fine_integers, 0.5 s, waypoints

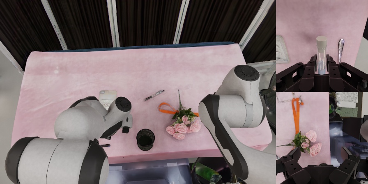R 327 -248 293, -3 1 -100, -100 0 3, 85. L 345 232 63, -3 34 -94, -100 0 3, 19. Camera -13 54 1158, 47 1 -88, 0 -100 -1
32650,-24753,29329,22067,-22117,-405,8493,34546,23174,6276,-20363,20539,3962,1856

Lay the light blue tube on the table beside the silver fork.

32648,-24754,29327,22067,-22117,-406,8494,35366,23976,4346,-20269,20070,3937,0
